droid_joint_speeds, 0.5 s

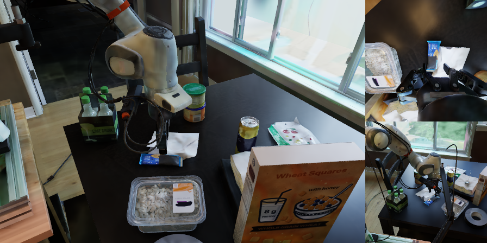R joints -14 32 -23 -116 21 144 -19, 473 -364 72, 0 1 -100, 54 84 1, 62. Camera 197 -922 602, 43 69 -58, 85 -52 0

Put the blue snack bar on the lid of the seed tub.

[0.00, 0.00, 0.00, 0.00, 0.00, 0.00, 0.00, 0.30]
